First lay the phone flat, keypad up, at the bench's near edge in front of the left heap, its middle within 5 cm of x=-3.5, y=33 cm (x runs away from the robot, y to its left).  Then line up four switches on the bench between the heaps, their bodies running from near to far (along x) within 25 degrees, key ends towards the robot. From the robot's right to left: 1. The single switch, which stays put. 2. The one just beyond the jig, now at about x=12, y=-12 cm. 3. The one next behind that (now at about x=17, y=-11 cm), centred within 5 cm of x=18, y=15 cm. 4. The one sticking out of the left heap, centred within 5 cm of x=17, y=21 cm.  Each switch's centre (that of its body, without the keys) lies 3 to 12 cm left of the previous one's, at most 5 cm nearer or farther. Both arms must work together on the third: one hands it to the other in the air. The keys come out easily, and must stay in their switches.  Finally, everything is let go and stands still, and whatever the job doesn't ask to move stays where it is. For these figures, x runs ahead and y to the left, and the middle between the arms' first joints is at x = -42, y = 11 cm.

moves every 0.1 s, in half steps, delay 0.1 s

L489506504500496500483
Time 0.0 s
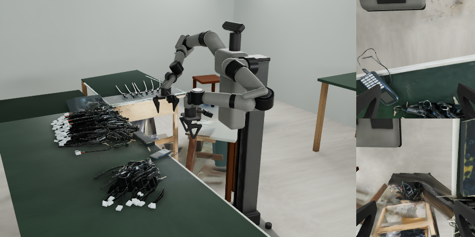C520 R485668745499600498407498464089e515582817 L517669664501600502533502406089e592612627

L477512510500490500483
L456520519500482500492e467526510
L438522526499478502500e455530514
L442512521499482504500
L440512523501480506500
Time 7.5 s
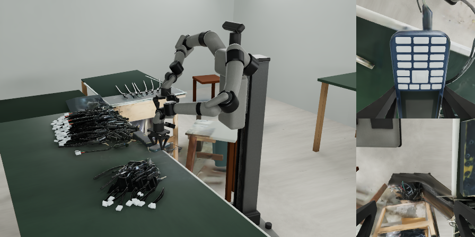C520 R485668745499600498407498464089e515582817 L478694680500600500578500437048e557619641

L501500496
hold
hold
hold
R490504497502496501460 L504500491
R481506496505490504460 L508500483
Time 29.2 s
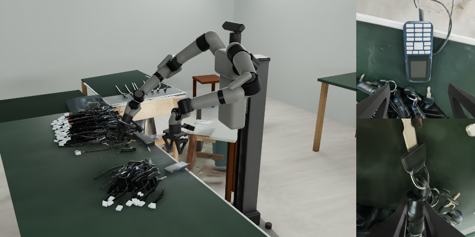C520 R418701731458589483484474405019e496605782 L499682643501600500567500426068e577596628

R500500507502500501492
R501488506502500501492
R500476507
R496434509
R487394508
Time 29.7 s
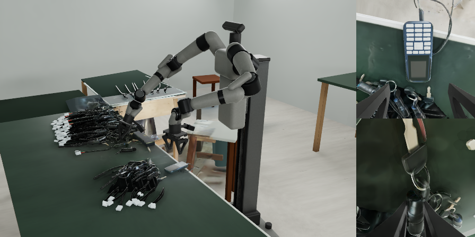C520 R422701731460590483485475404018e497604784 L499682643501600500567500426068e577596628

R473404502500502507490
R474448505500502507490
R488486506
R492490504
R489482502
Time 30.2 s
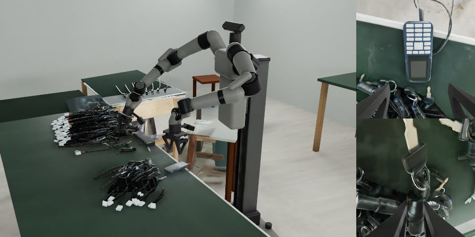C520 R421690731460590483485475404018e497597788 L499682643501600500567500426068e577596628

R487480500
R489486502
R492488501
R497492498
R497496500
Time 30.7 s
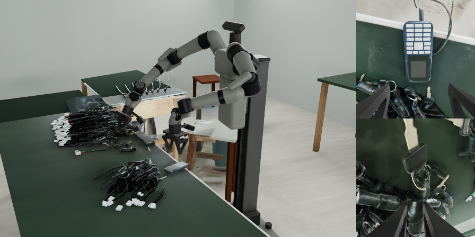C520 R420689732459590483485475404018e497596788 L499682643501600500567500426068e577596628

hold
hold
R502498494498498499490 L495498504502500504465
R506496489494496498490 L488498509507500508465
R517494478486490495490 L477498518516500515479
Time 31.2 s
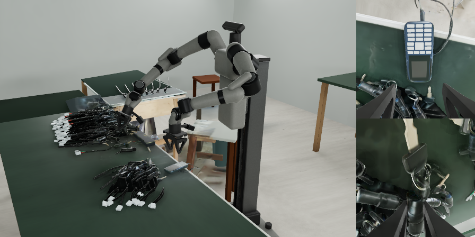C520 R420689732459590483485475404018e497596788 L498682644499600501567502426044e577596627

R528492466480484493490 L466496522522502521500
R533490460476482492490 L468502526525502524500
R534488455474482491490 L468506529526502522500
R535490456474482488490 L468506529528502523500
R538494456474480488490 L463502530528500523500
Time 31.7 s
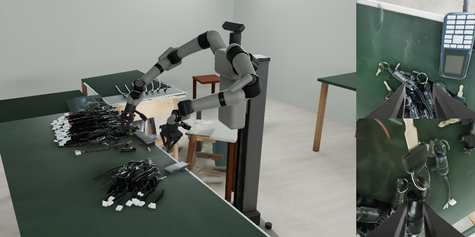C520 R427686723469588464496461408018e497596789 L489679650479596521563529428032e577599627

R538494456473480490490 L464504538530502523500
R537494458474482491490 L461502538529504524500
R540494453474480491490 L462504537529502524500
R540492450474480491490 L463502540529502524500
R540492453476480489490 L464502538529502524500
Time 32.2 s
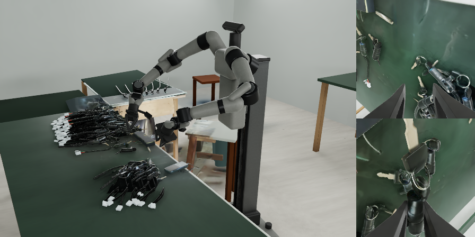C520 R436683714485580441506442419018e497599789 L478678658459581543551559438032e576608629

R540492453476480489490 L463502540529502524500
R540492453473480490490 L463502540530502523500
R542492451473480490490 L463502540530504523500
R542494454474480488490 L461500538529504524500
R543492452474480488490 L462498541529502524500e476568539
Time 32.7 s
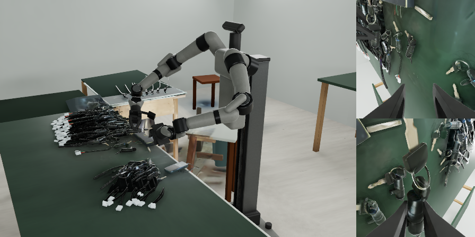C520 R445681704503566425513425435018e496605784 L468677666445557561534582454032e571620634

R540490453476480489490e504550478 L464498541528502523500e475566544
R538492459477482490490e506554482 L472502537526502519500
R534500468482488491490 L480502530522502514500
R534504475487488490490 L480498523518502513500
R522496477488492493490 L481496518514500511500e481538538
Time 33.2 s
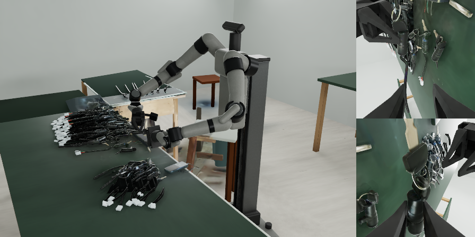C520 R453679696518552417515415450018e497614779 L460676673438534571517594470032e565632642

R514492481488494496490e509538494 L484498518513500510500e484540538
R513494482490494497490e512544497 L490504520512502507500
R521506486494494495490 L494506521511502506500
R524512488496494495490 L494502511506500505500e491524526
R514500488495496496490 L494500508506500505500e491526528
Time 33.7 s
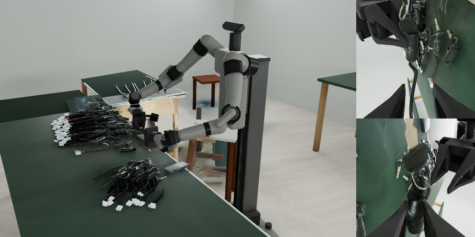C520 R456678692523546414515411457018e498620777 L456675675436523574510597478032e561637648

R507494490492496497490e512532491 L496504515509502504500
R508494489492496497490e513538490 L496504519510502503500
R516504489495496496490 L496504509506500502500
R520510490499496494490 L498500506e494514518
R509504494 L499500504e498514516
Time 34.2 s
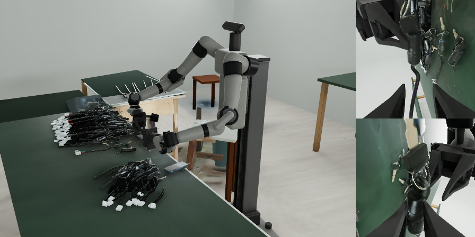C520 R456677691526543413515410460018e499624775 L455675676436518575507598482032e559640652

R505500496e504512498 L501502506
R505500496 L506510509
R505502496 L504508508
R508504496 L502504504
L500502500
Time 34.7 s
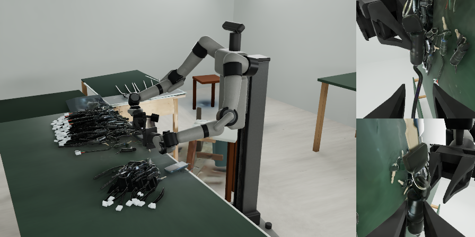C520 R457677691526542413514409460018e500625775 L455675677436517575506598483032e559642654

hold
hold
hold
hold
hold
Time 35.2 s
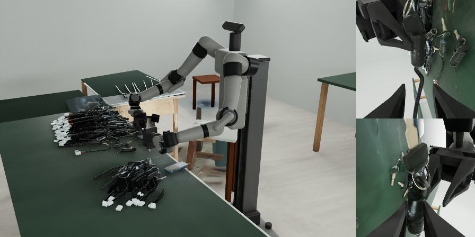C520 R457677690527542413514409460018e500626775 L455675677436517575506598483032e558642654

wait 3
L494498508
L487500518
L478502529
L475506534
L480504527e482510527
L482500521e485510526
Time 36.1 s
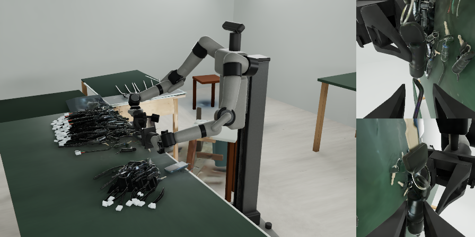C520 R457677690527542413514409460018e500626775 L452676682436516575507598484032e556643657

L487502520
L496508522
L497510518
L495508514
L494506515
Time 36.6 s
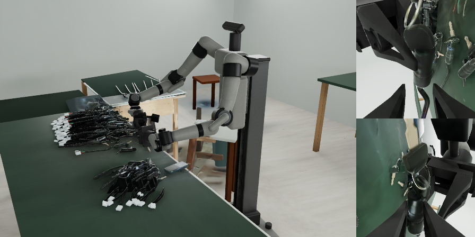C520 R457677690527542413514409460018e500626775 L449675686436516575506599484032e554644661

L495508514
L496508509
L496508512e495508516
L494506511e495508516
L497506510
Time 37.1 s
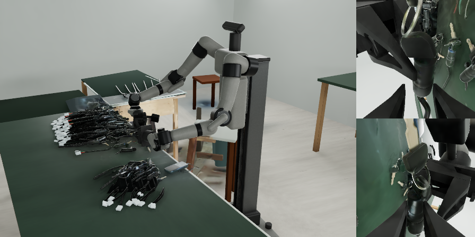C520 R457677690527542413514409460018e500626775 L448676688436516575506598483032e553645663

L501504506
L500504503
L500506503
L502504501
hold
L502504501
hold
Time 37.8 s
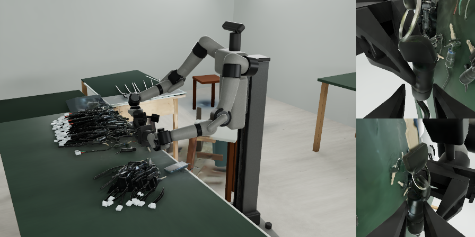C520 R457677690527542413514409460018e500626775 L448677689436517575506598483032e553645664

hold
L500502500500500500479
L500500500500500500479
L500498500502500501489
L500496500502500501492
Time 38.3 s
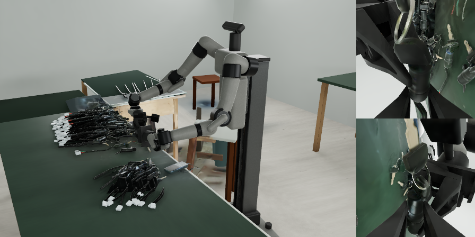C520 R457677690527542413514409460018e500626775 L448677689436518575507598482019e553645664

L500496500502500501492
L500496500502500501492
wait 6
R499500502500500500514
R499500502500500500509
R500500500499500502506
L498506499
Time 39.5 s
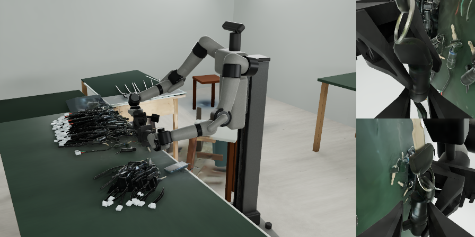C520 R457677690527542413514409460027e500626775 L448676689436516575506599484019e553645664

L498506499
L500506500
R499498504 L500506500
R498496509 L500504500
R494490525
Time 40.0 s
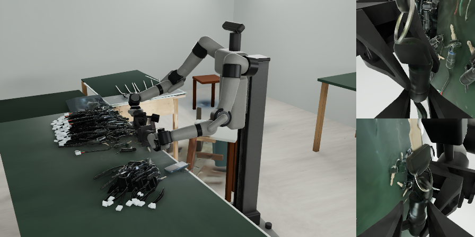C520 R458677690527542413515409461027e500626776 L448677689436516575506598484019e553645664

R489484542e508512526
R488474559e511512538 L497504498495500496490
R490478567 L496506495489500494490
R493486560 L496502495491500496490
R490482560 L495498494487500498490
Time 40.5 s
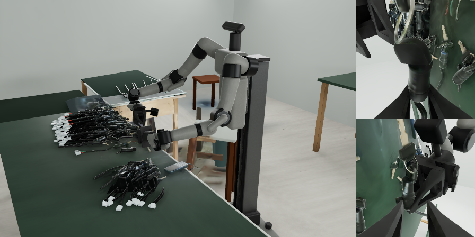C520 R456671701527541413515409462027e502626783 L448679689436522574509597479019e553645664

R490472563 L493506490479500494490
R486470565 L491504486479500494490
R487470568e508496533 L490506483476500492490
R491466566e509498532 L489506482472500491490
R494478551 L491500486476502495490
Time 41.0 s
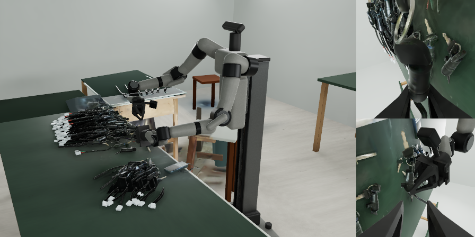C520 R453665717527542413515409461027e503624792 L446682687438540568516591461019e552644663

R497488538 L491502486475502494490
R497486530 L490510483467500490490
R497490518 L488510479463500490490
R500498507 L486508479464500488490
L485508476464500488490
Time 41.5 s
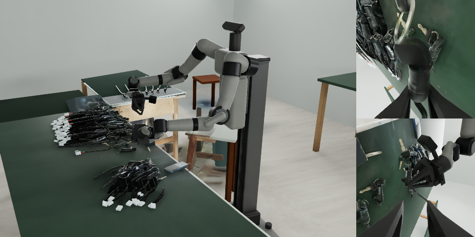C520 R452662725527542413515409461027e504624795 L444685683443562554524576439019e550642662

L484506481464502491490
R501496496 L484504488464502491490
R501496498 L484506485466500489490
L483508482466500489490
L482508484466500489490
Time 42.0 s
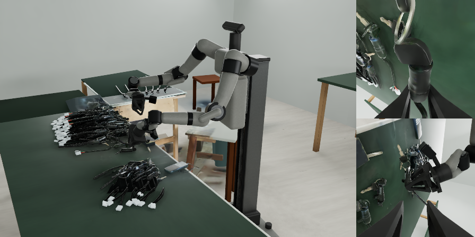C520 R452662725527542413515409460027e504624795 L441689678452582531531549418019e545637662

L482504484466500489490
L481504486466500489490
L480504483464500491490
L481504486464500491490
L482508487469500492490
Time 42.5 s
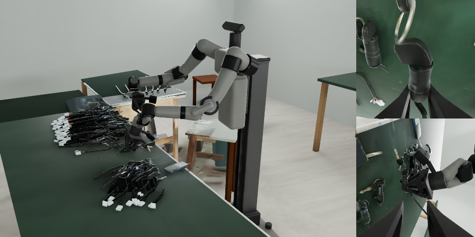C520 R452661725527542413514409461027e504625795 L438694673462593503534517408019e537631665

L481510488473500492490
L483512492484500495490e468454513
L487510500e475458506
L487504500
L490504497
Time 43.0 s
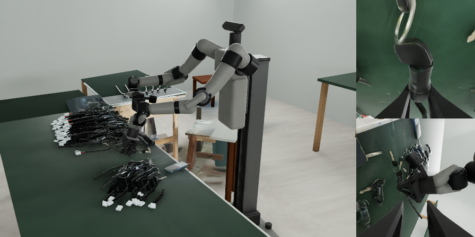C520 R452661725527541413514409461027e504625795 L436699671468594488535500406019e530622669

L492504501499500502490
L491500506e484470508
L489498504e483464510
L490494500
L490498500
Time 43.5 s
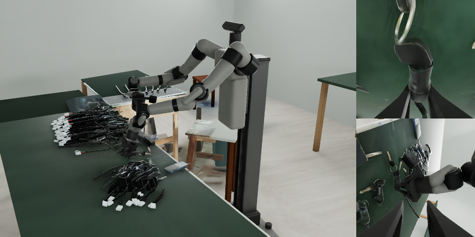C520 R452661725527541413514409461027e504625795 L436701671468594487535499406019e527617671

L493504502e486480519
L495500504e488482513
L496496505
L496498502
L497498498
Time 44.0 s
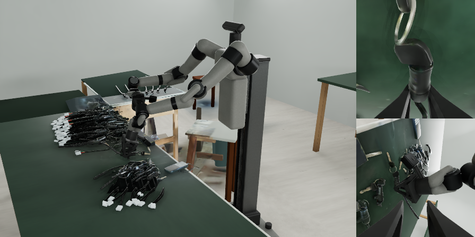C520 R452661725527542413514409461027e504625795 L435702671468594487535499406019e525614673

hold
hold
L498498493
L499498494
hold
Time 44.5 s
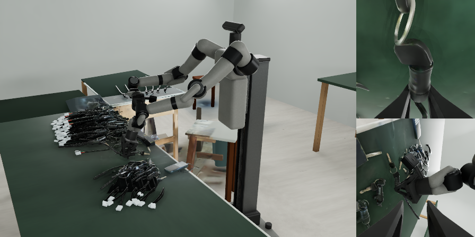C520 R452661725527542413514409461027e504625795 L435701671467594487535500406019e525614673

hold
L499500494
hold
hold
L502502504
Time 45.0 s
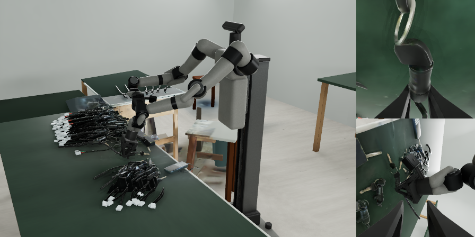C520 R452661725527542413514409461027e504625795 L434701670467593487535499407019e525614673

L502502504
hold
L499500502500500500522
L500500500500500500522
L500500500500500500516
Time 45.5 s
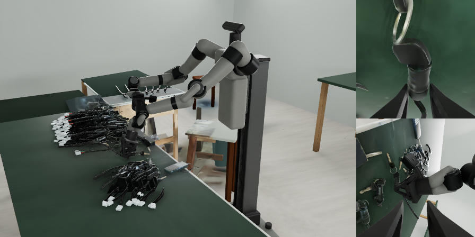C520 R452661725527542413514409461027e504625795 L435702670467594487535499406031e525614673

hold
hold
hold
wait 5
L500496500
L500490500
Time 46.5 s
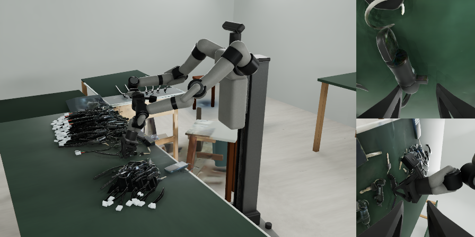C520 R452661725527542413514409461027e504625795 L435702671467594488535500406040e525614673

L500468497
L500450487
L504444478497490500500e524484448
L514448475497480500500
L526472475497470498500
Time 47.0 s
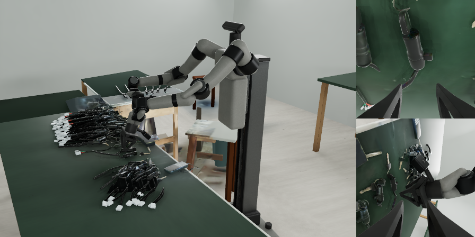C520 R452661725527542413514409461027e504625795 L435691673467594488538502408040e529612665

L535490474498464496500
L542504477501462496500
L549512482501462496500
L547510480499462494500
L543508482501462496500
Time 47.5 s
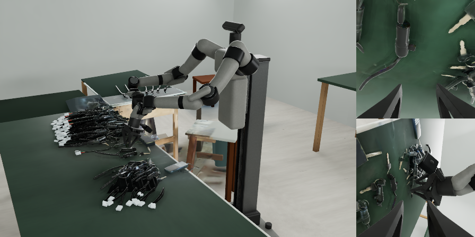C520 R452661725527542413514409461027e504625795 L441685668472593477566501425040e538616654

L541504486501462496500
L544506488501462496500
L544506491501462496500
L544506491502462494500
L544506488502462494500
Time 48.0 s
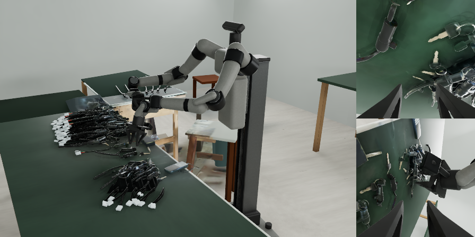C520 R452661725527542413514409461027e504625795 L449683665481593470588502452040e544620651

L543504490504464495500
L543504490501464496500e508488489
L543506490501462496500e503478490
L540498487501462496500
L532484481501462498500
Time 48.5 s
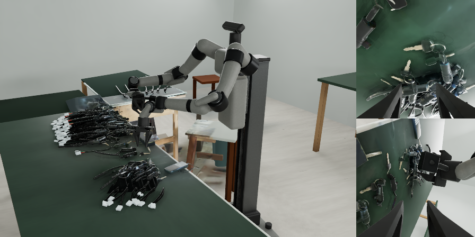C520 R452661725527542413514409461027e504625795 L459685664494594468599500484040e546621649

L534490488500464497500
L534498488500466497500e494472495
L525504494501480496500e490464493
L508504486498490499500
L502506481499490502500
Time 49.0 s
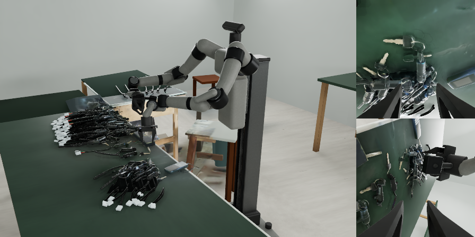C520 R452661725527542413514409461027e504625795 L465683662504595468600499510040e546617648

L511518488500492500500
L512518491500492500500e491476498
L510516493e488466499
L504506491
L492496491
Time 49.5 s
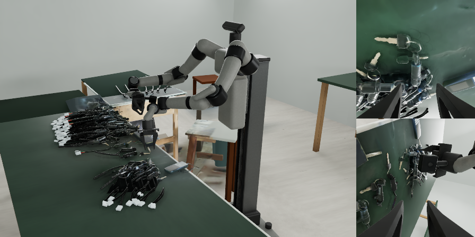C520 R452661725527542413514409461027e504625795 L467686660506595468599499515040e544613648

L499508494
L504514495e490478503
L502512497e488474503
hold
L492492501
